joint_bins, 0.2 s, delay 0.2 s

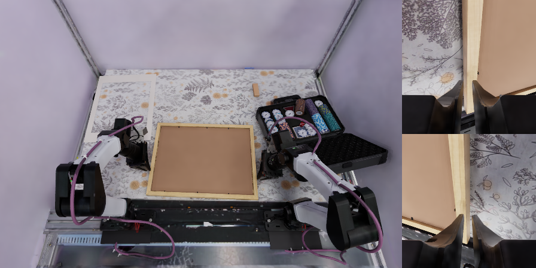R joints 13 66 32 -40 -16 20, 165 -205 39, 20 32 -92, -4 -94 -34, 13. L joints 0 80 42 -44 19 -1, 203 251 41, 14 -33 -93, -3 -94 33, 12. Camera -176 8 954, 50 2 -86, 1 -100 -2

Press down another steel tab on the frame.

126 129 128 128 127 127 35 128 128 128 128 129 129 35
